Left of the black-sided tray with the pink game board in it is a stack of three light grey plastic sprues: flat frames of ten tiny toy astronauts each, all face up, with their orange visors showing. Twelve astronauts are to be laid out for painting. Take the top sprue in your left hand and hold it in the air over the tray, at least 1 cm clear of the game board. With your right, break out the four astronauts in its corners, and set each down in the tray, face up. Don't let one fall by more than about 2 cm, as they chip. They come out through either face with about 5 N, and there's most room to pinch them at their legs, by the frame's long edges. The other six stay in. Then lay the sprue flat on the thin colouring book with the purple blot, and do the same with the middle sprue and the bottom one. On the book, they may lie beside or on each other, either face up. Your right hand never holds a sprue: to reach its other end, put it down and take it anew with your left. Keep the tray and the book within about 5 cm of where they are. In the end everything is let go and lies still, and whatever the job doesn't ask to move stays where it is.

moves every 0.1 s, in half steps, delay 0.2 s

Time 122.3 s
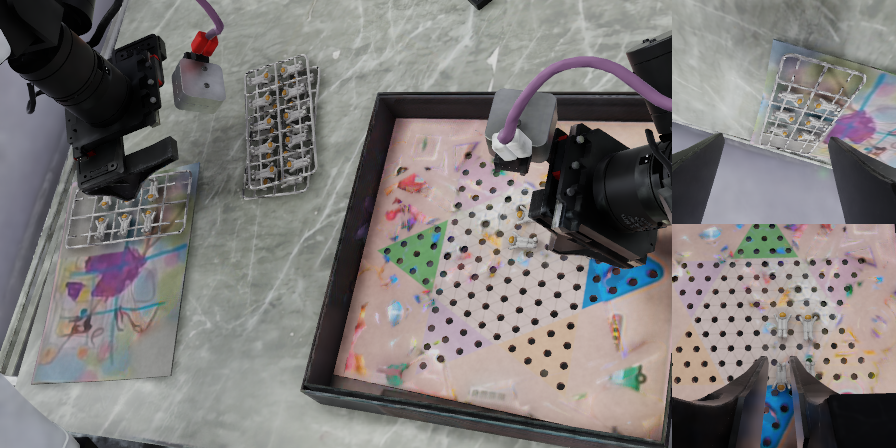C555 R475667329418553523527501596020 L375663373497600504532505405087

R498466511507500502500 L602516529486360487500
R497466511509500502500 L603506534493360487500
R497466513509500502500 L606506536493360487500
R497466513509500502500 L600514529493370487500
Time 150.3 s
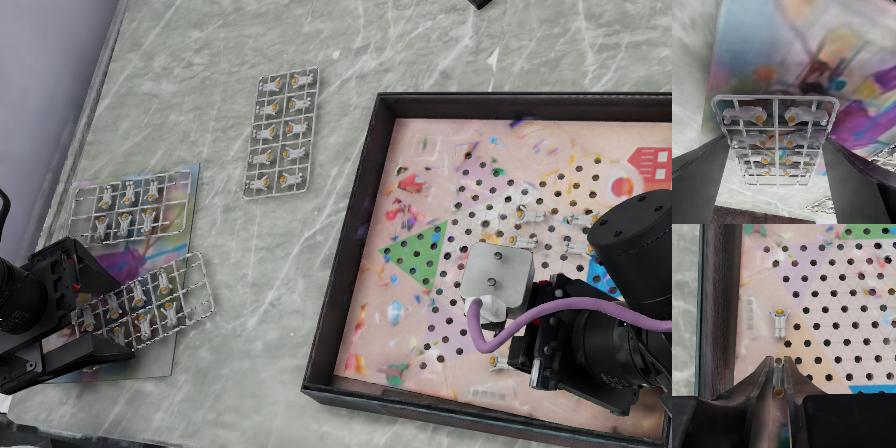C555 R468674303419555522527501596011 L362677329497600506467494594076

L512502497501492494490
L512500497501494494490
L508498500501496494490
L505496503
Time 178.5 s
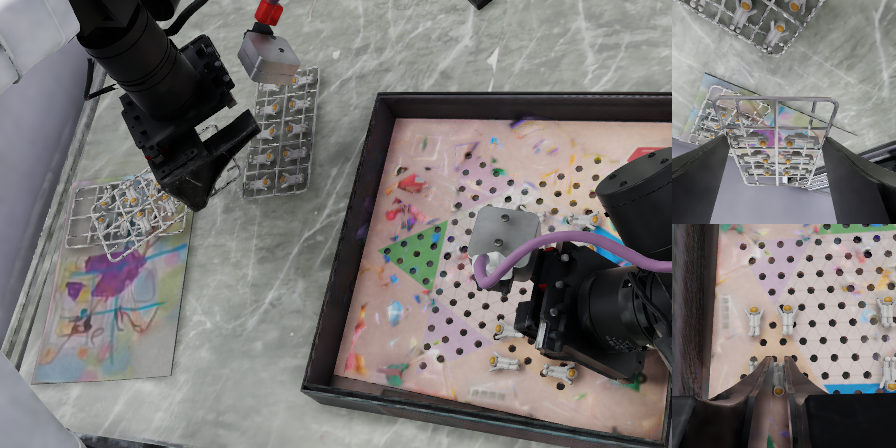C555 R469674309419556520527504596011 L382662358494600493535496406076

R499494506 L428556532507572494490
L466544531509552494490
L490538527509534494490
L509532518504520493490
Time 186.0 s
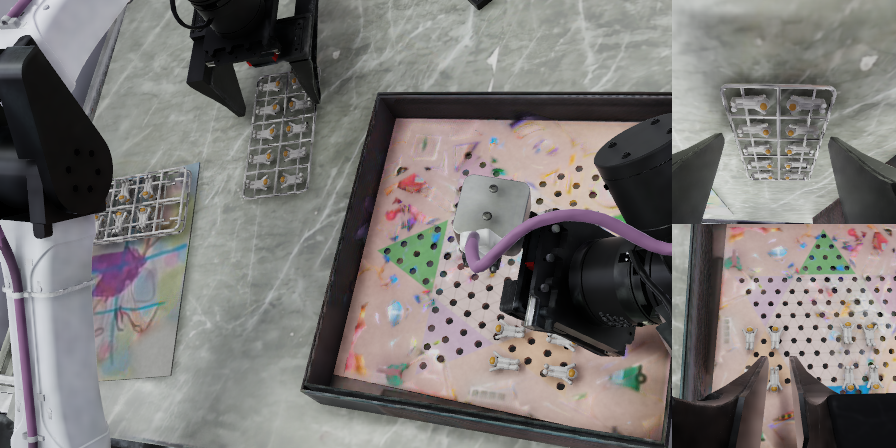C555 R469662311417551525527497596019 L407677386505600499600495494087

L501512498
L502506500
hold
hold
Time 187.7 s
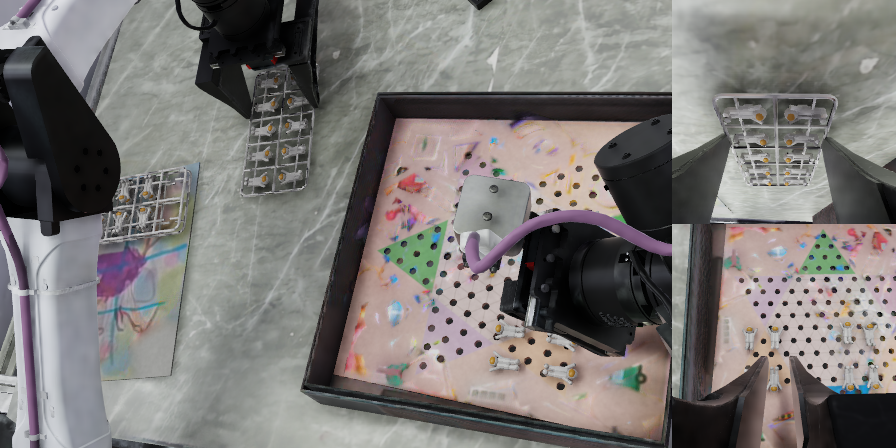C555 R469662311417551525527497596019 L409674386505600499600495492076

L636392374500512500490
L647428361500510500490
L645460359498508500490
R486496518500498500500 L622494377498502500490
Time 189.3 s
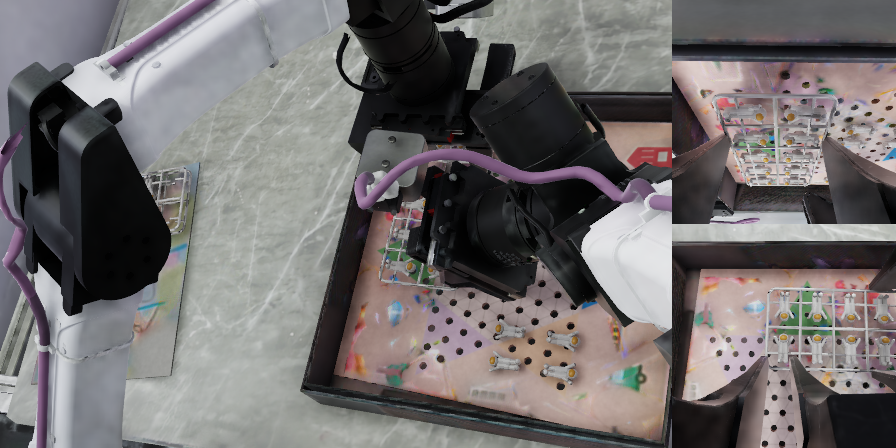C555 R453665324417553520524501597019 L453671349503600495596496474076

R487490514 L491492506502494500490
R486490512 L491492506502494500490
R488492509 L491492506502494500490
R488494509 L493492504502494500490
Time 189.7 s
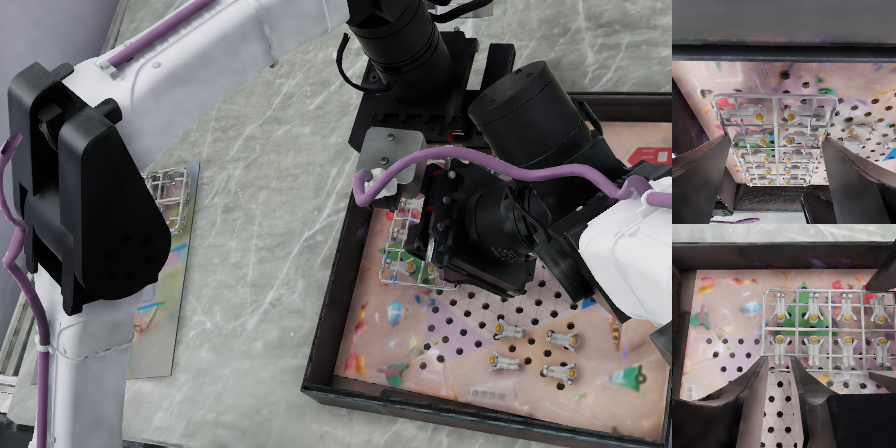C555 R452665325418553520524500597019 L453671349503600495597496474076

R489494507 L494492501
R494498501 L494492501
L494490501
R501504498 L497488505
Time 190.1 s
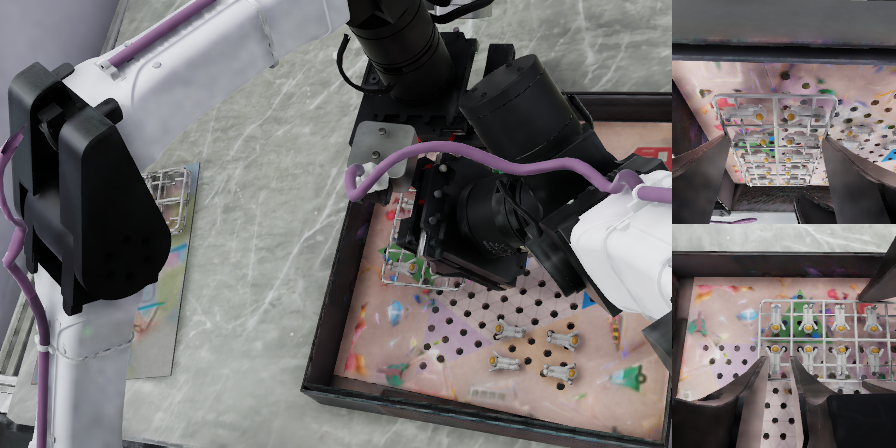C555 R451664326417552520523499597019 L452672349503600495597496476076

R501504498 L497486505
L499488504
L500490502
hold
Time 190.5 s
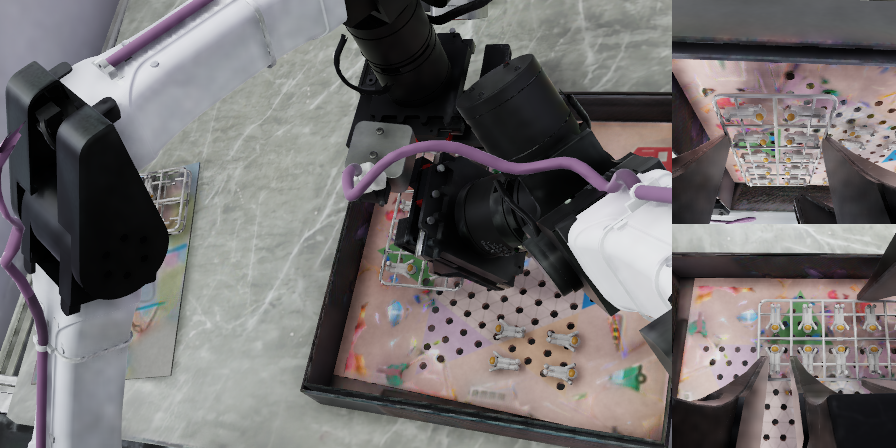C555 R451664326417553520523500597019 L452670350504600496597496477076

hold
hold
hold
hold
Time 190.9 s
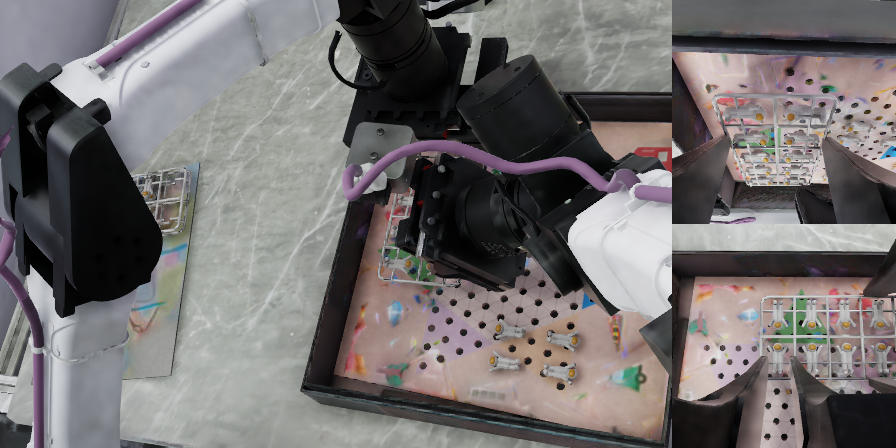C555 R451665326417553520523500597019 L452670350504600497597496477076

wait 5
R504506499
R505512497498500500500
R507516496496500499500
R507520494
R505520497
R505518497496500499500
R505512497
R505508497
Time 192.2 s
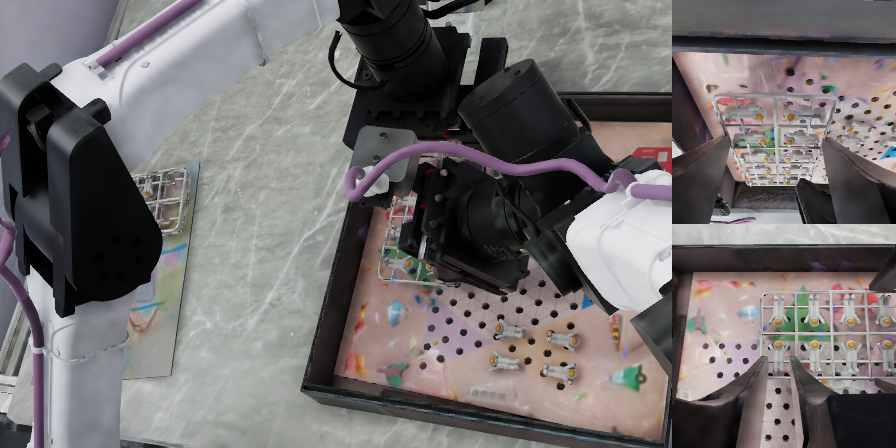C555 R451667325418554519523502597019 L452670350504600497597496477076

R505504497
R505504497
R505504497
R505504497
R503504497
R503504497
R503504495
R501504496
R501504494
R501504496
R501504496
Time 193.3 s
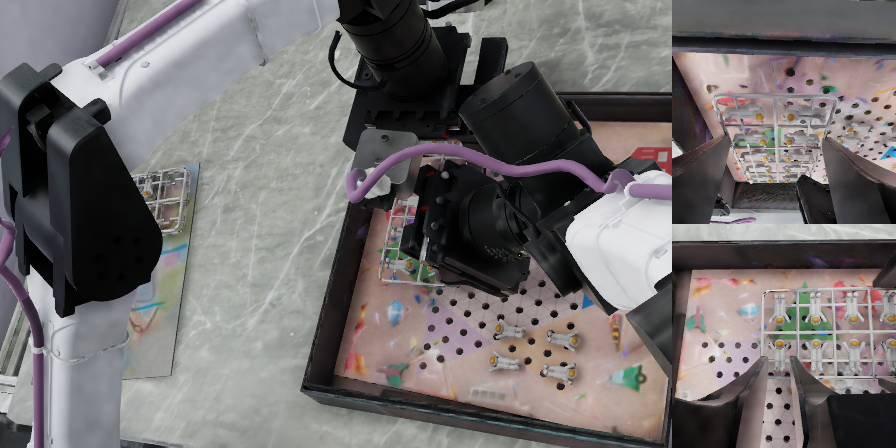C555 R451667325418554519523502597019 L452670350504600497597496477076

R501502496
hold
hold
hold
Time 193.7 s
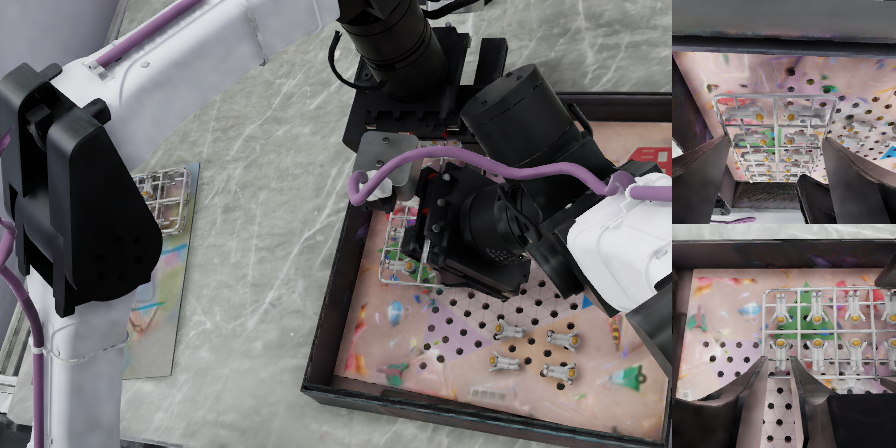C555 R451667325418554518523502597019 L452670350504600497597496477076

hold
R500500500500500500481
R500500500500500500481
R502502500500502500489
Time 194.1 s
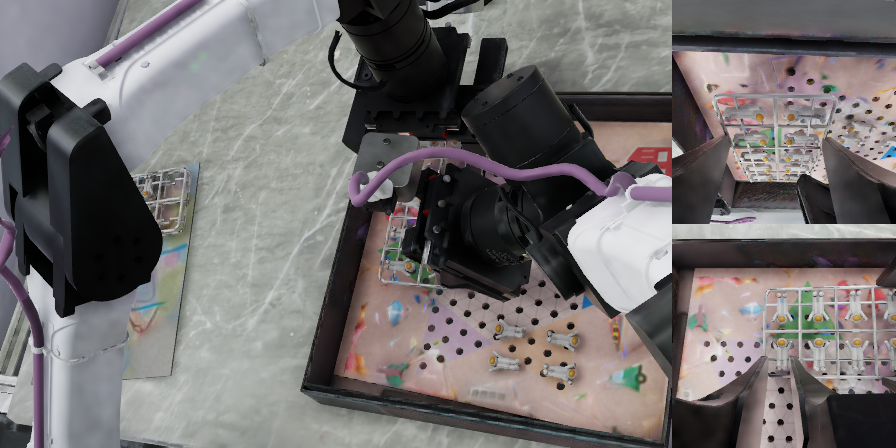C555 R451667325417554518523502597011 L452670349503600496597496477076

R502502500500502498491 L503502503
R502502500500502498491 L503502503
R502502500500502498491 L503502503
R502492500 L503502503
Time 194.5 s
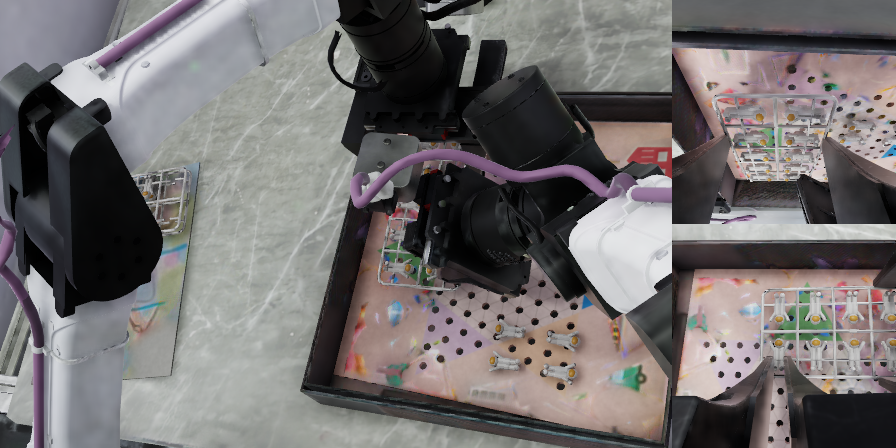C555 R451667325417553518523502597010 L452670349503600496597496477076

R500484500502502500491 L503502503
R502472500 L501500504
R504460499500502498491
R504450499
R502444500
R513444501 L499500504
R523446501 L497500505
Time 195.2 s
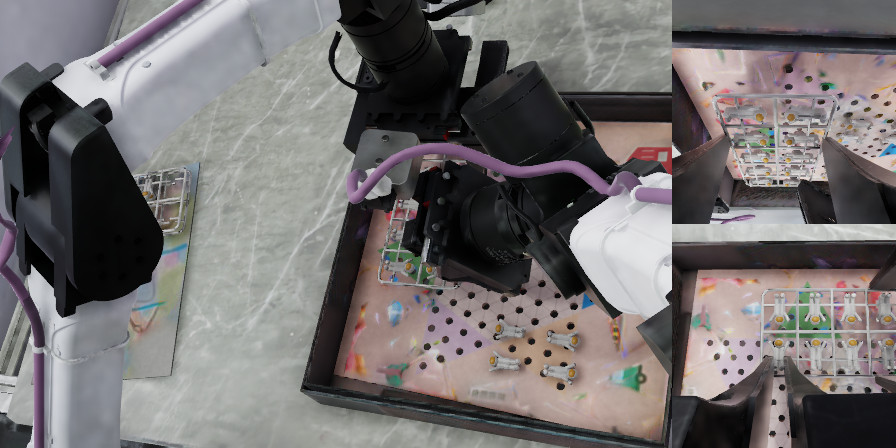C555 R452665324418555518523503597010 L452670349505600494597494477076

R554456501505502503491 L494500508
R581468503507502504491 L490500511505502503490
R584498506509504504491 L486500512505502505490
R566528509511502503491 L490500502
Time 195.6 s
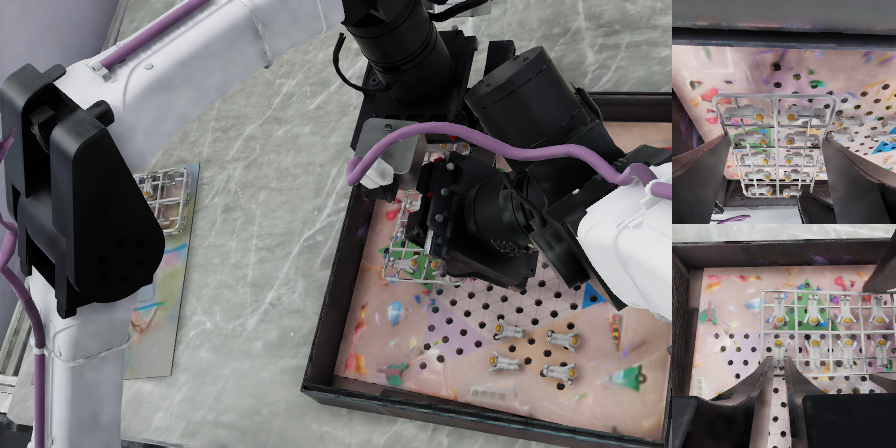C555 R460662324419555521527504596010 L453670350504600497597496477076

R527540508511496503491 L500498492
R503538514516494504491 L505498486493500498490
R492526518514494505491 L505498486493500498490
R494516518514496505491 L505498486493500498490
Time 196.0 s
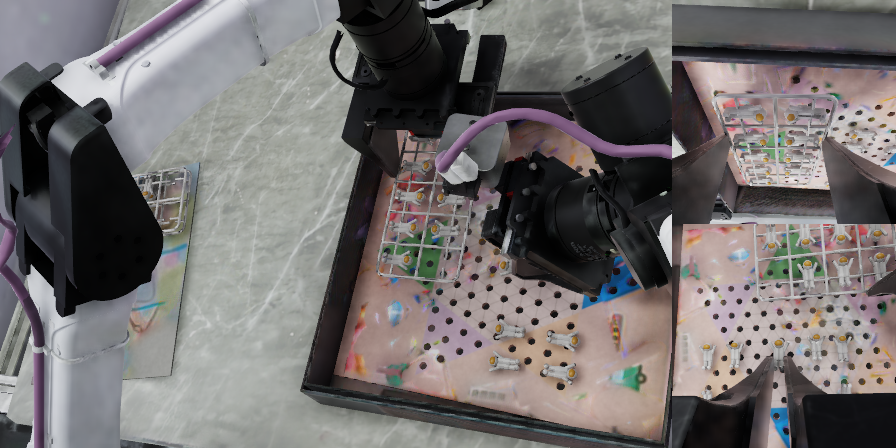C555 R467669322420556521529506595010 L451670351502600499597498476076

R494504518513496503491 L505498486495500497490
R494500518511496503491 L503498489
R494498516509496504491 L502500491
R496500516509496502491 L499500494
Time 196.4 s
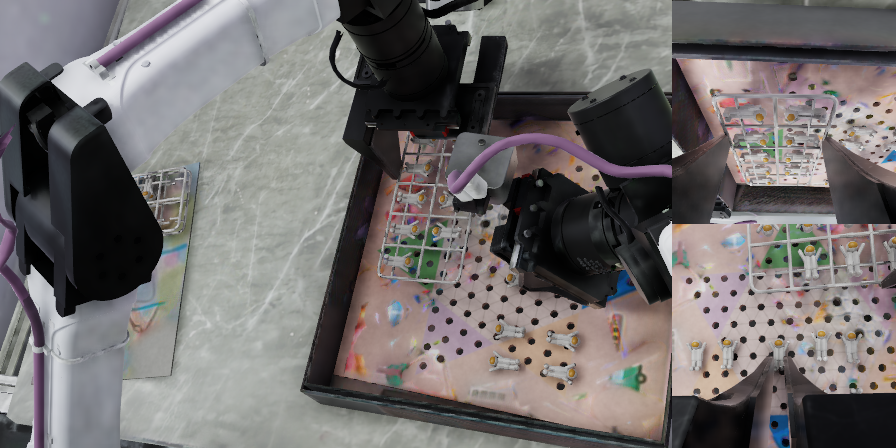C555 R467673323420556521529506596010 L452670351504600498597496476076

R496494516509496504491 L497500497
R495494514509496502491
R495494514509496502491
R495494514509496502491
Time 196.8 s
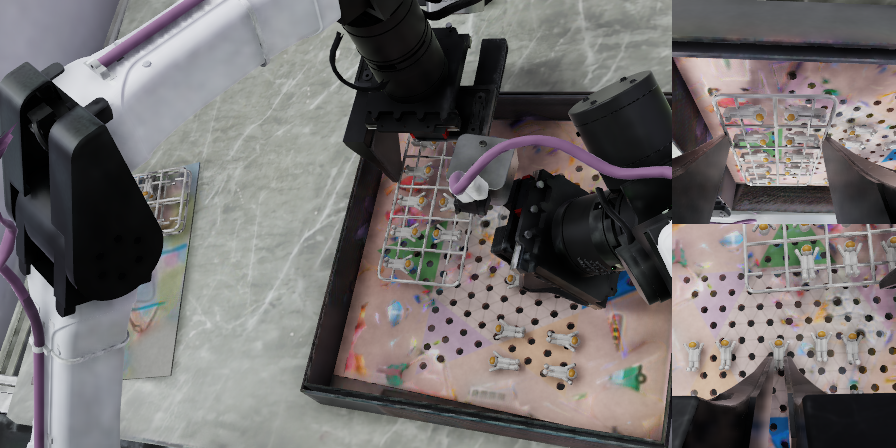C555 R467674323420556521529506596010 L452671350503600497597496476076

R495494514509496502491 L500496500
R495494514509496502491 L500496502
R497494513509498502491 L500496502
R497494513507498502491 L500494502
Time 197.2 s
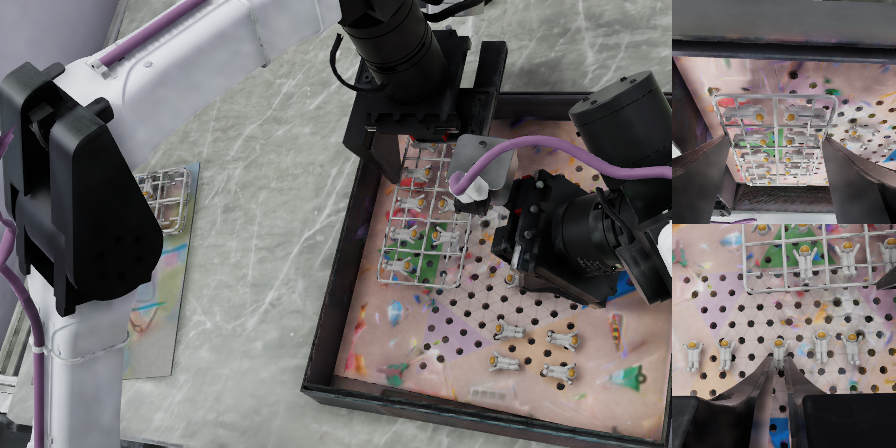C555 R466674323419555521528505596010 L451671350503600496597496476076

R498494511 L502494501
R498494509 L502494501
R500494508 L502496501
R499494506 L502494501
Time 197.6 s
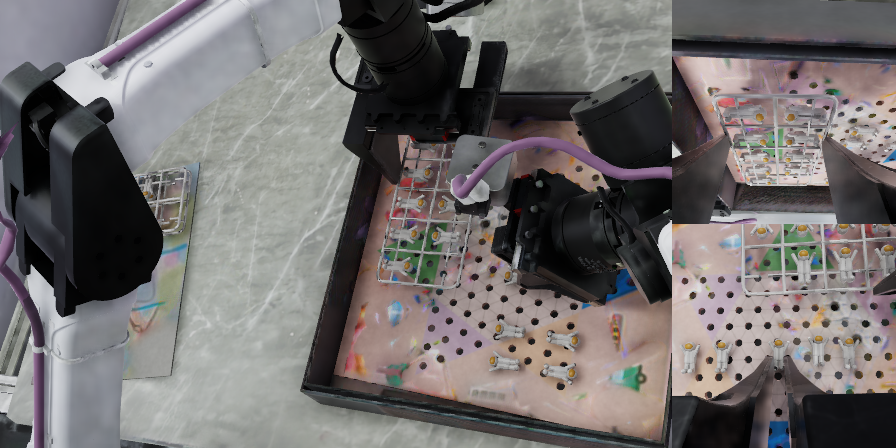C555 R466674324419554521527504596010 L451671350503600496597496476076

R499494506 L502496501
R499494506 L502496501
R499494504 L500496502
R501496504 L500496502
L500496502
L502496501
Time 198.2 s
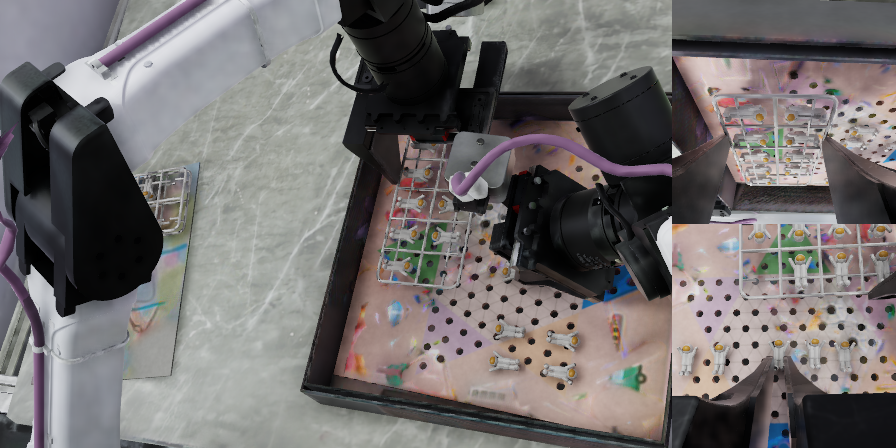C555 R466673324418554521527503596010 L451671350503600496597496476076

R500498500500502500514 L502496501
R502500500500502498509 L502496501
R500500500500502498508 L500496502
R502500500 L500496502
L502496501
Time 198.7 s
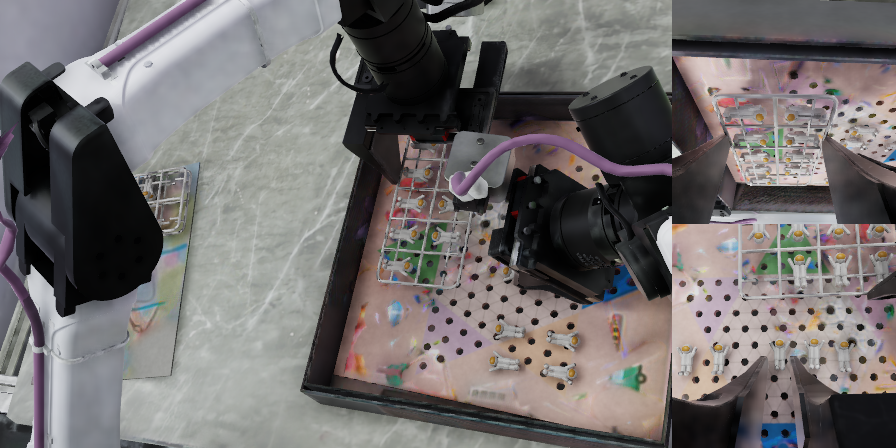C555 R466673325419554521527502596019 L451671350503600497597496476076

hold
R498490500502500501500
R499482502505500503500
R497470503507500502500
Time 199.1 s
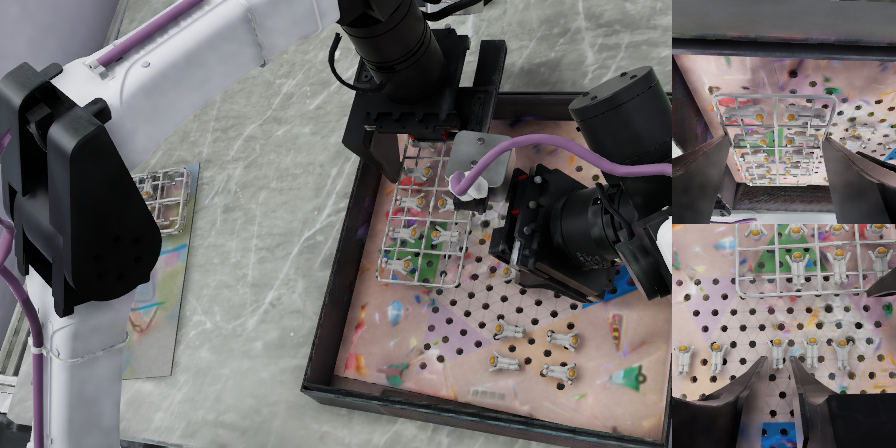C555 R466673325419554522527502596019 L452670350503600497597496476076

R495460505511500503500
R493440504509498504500
R490430500505498503500
R451440493501496504500
R414458484499494502500
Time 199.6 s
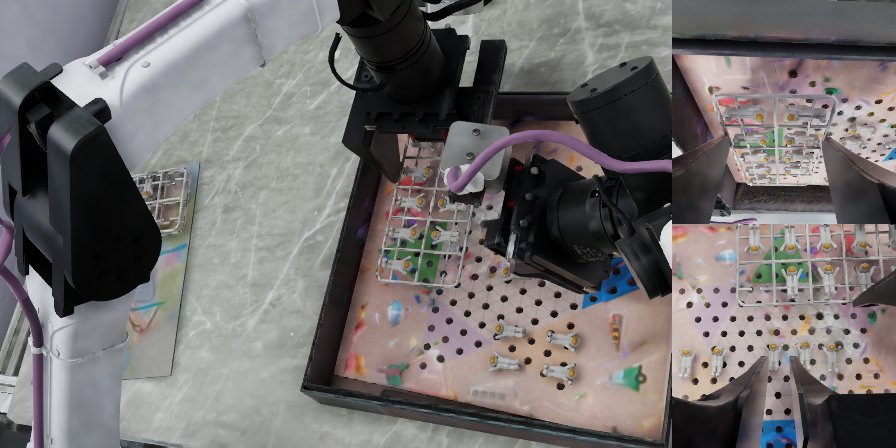C555 R465665327418551525528497596019 L452670350503600497597496476076

R389486482492494502500
R379504486492496500500
R398514511492500500500
R413516523494504499500
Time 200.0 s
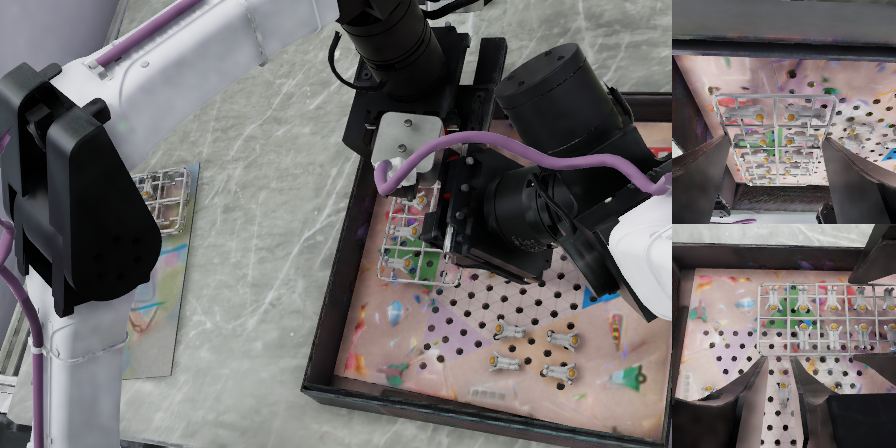C555 R451660325416550521522497597019 L452670350504600497597496476076

R430514523496504501500
R441514519
R461518510
R476520504498502499500
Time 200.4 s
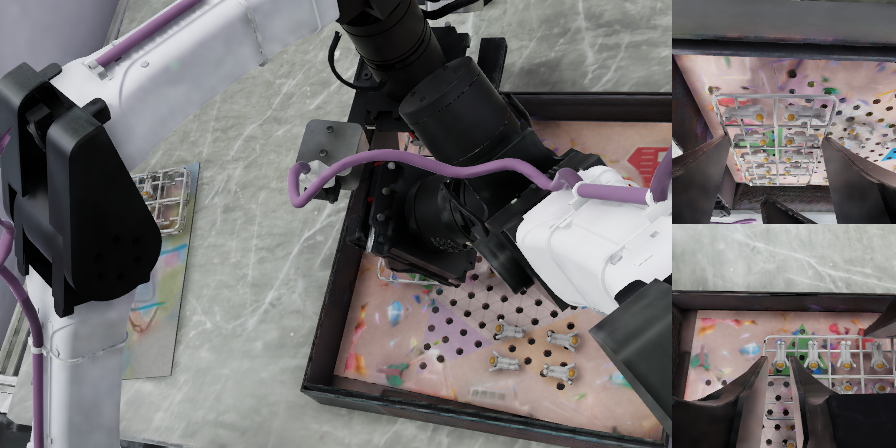C555 R439662328417551520523499597019 L452670350504600497597496477076

R486516501
R488512501
R487510499
R487510497
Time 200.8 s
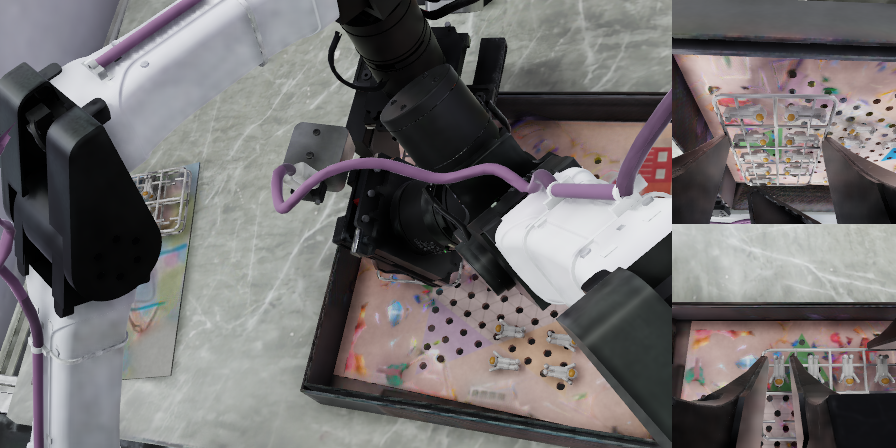C555 R438664329417552521524499597019 L452670350504600497597496477076

R487508497
R487506497
R489506498
R494502499
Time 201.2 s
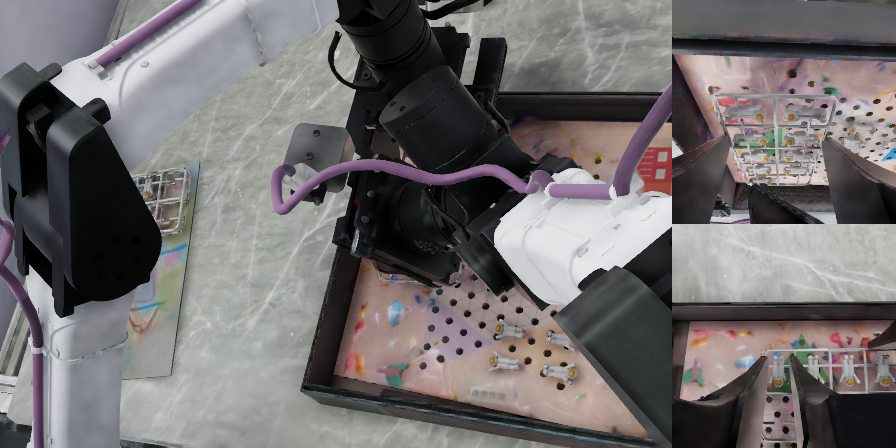C555 R438665329417552521524500597019 L452670350504600497597496477076

hold
hold
hold
hold
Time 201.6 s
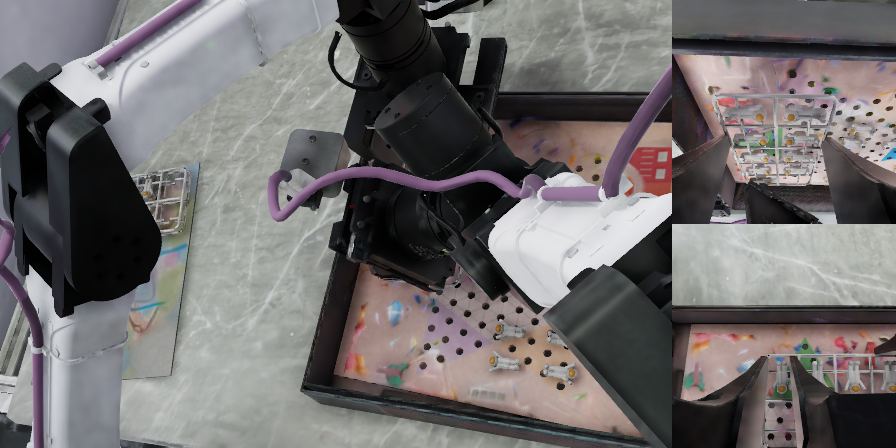C555 R437665329417552521524500597019 L452670350504600497597496477076

hold
R502500501
R503502503
R503508503498500499500
R502514501
R504518501495500497500
R506520499495500497500
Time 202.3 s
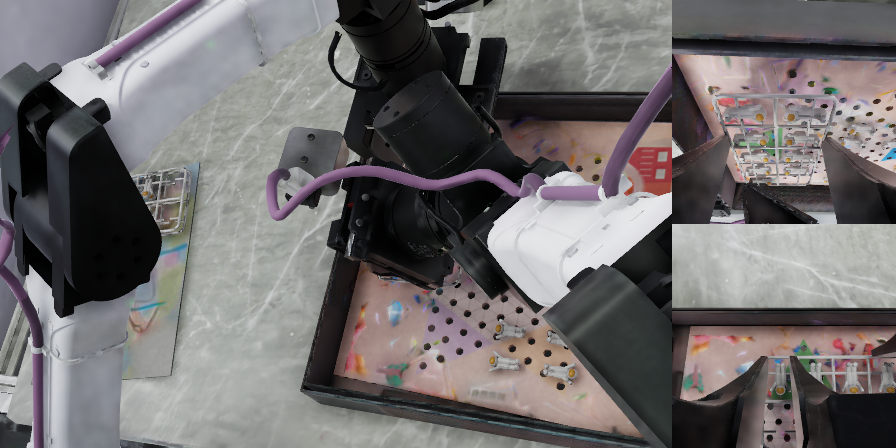C555 R437666329417552521524500597019 L452670350504600497597496477076

R506514499
R504510499
R504508499
R504508499
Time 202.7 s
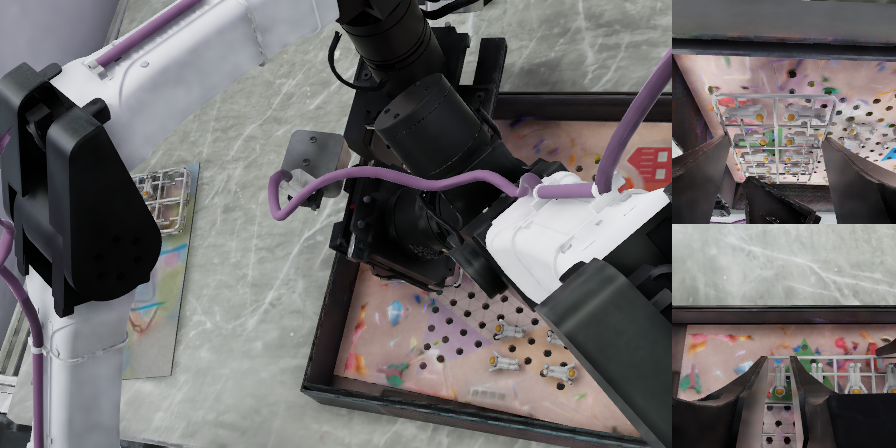C555 R437667329417552520524500597019 L452670350504600497597496477076

R504508499
R504508499
R504506499
R504504499
R504504499
R504504499
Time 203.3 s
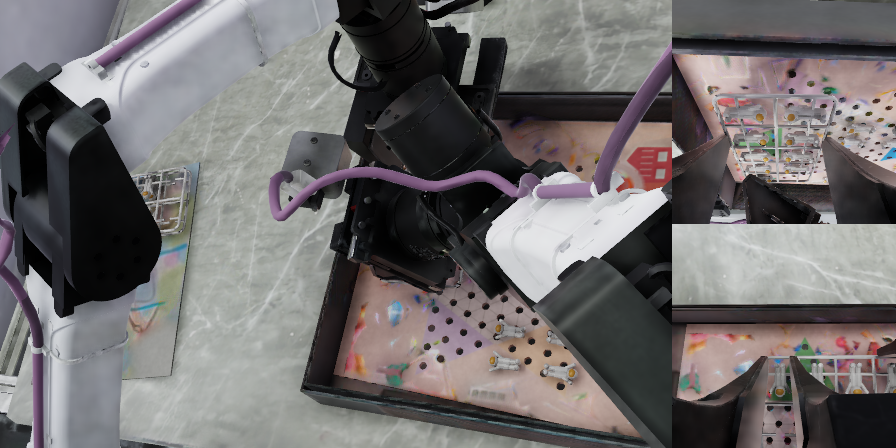C555 R437667329417553520524501597019 L452670350504600497597496477076

R501502498
R501502498
R501502498
R501502498
R501502496
R499502496
hold
R501502498
R501502498498500500481
R501502498498500500481
R501502498498500500489
R501502498498500500490
R501502496498500500490
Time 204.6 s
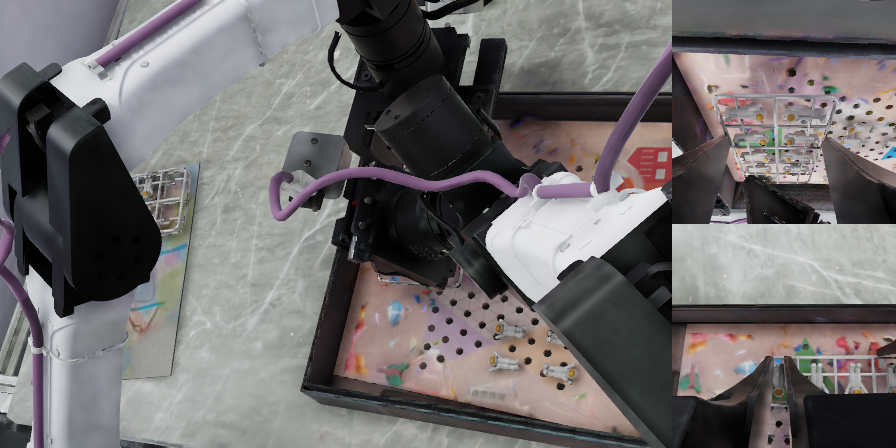C555 R437667329417553520524501597011 L452670350504600496597496477076

R501502496498500500490
R501492498500500500490
R500484498500500502490
R501472496
R501460496498500500490
R501450496
R501438496
R513436495
R525436492
R559444488 L497502505
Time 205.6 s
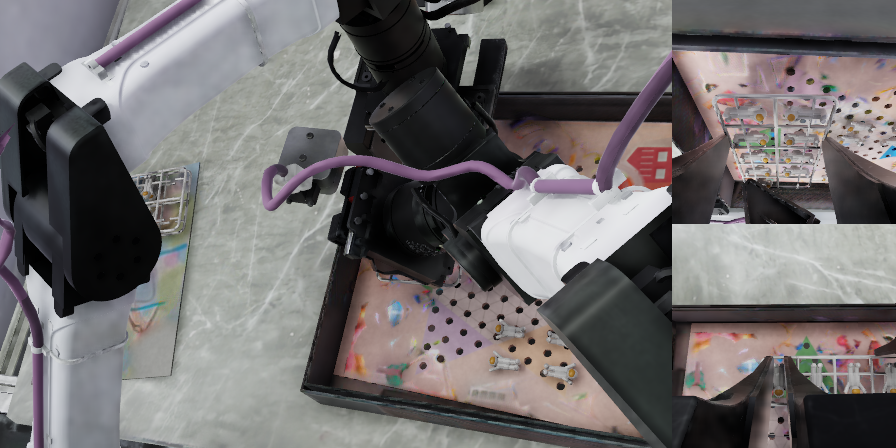C555 R437665328418555518524503597011 L452670349504600495597495478076

R591452484507500502490 L496502507
R626466475506502501490 L492504508503504503490
R648476474508504498490 L482504511504504507490
R634492475510502500490 L490502500
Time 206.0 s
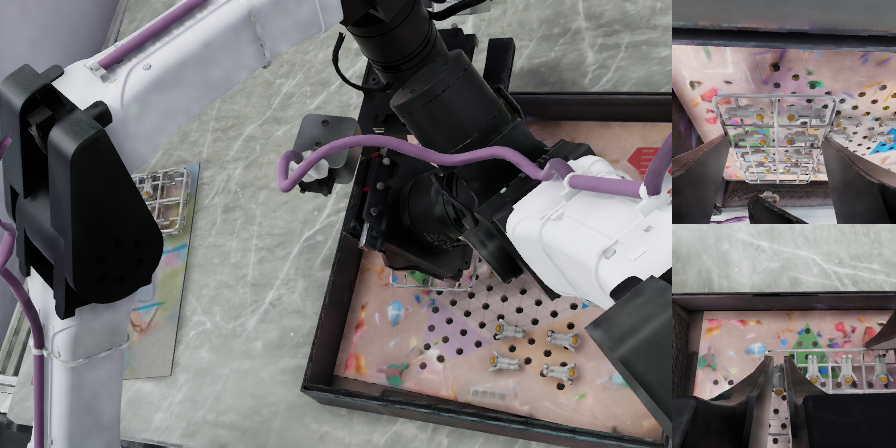C555 R450660326418554520527504596011 L453670350504600498597495476076

R617508473510498500490 L499502494
R588530480510494500490 L504496491
R567542490510494500490 L504488491497498495490
R538546495510492500490 L504470491
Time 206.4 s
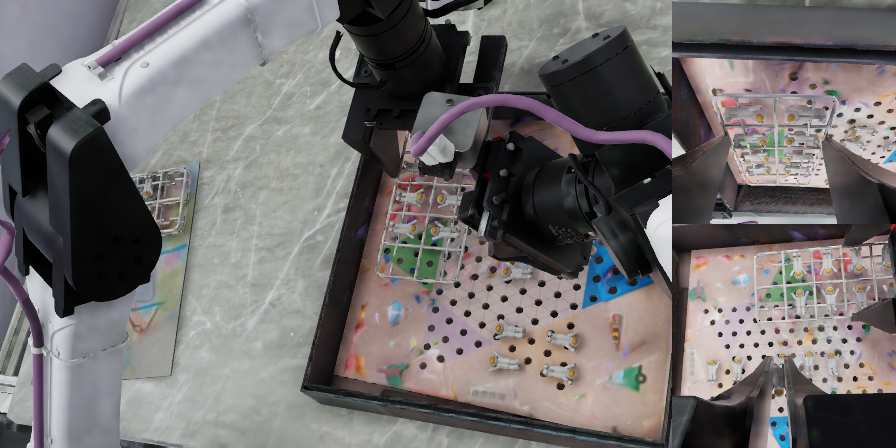C555 R468662324419554524530503595011 L452670351503600499597497476076

R520546499510494500490 L506452492499498494490
R506540501508494500490 L493432489499490494490
R504532499506496499490 L480420486499482494490
R503518503506496501490 L442428475499456494490
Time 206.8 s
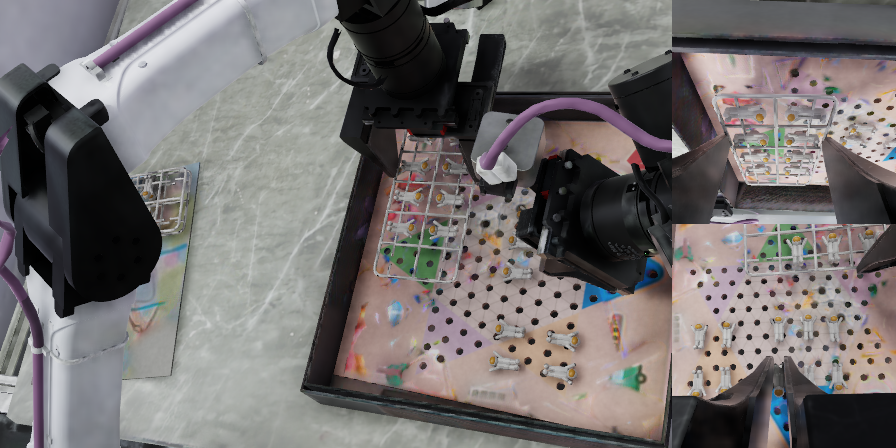C555 R472670322419555522529504596011 L451667351503600499597497476076

R503514503506496501490 L412432468499432494490
R504512501506496501490 L368450456501400494490
R504510501 L350464461504378491490
R504506501506498499490 L338480461508360490490
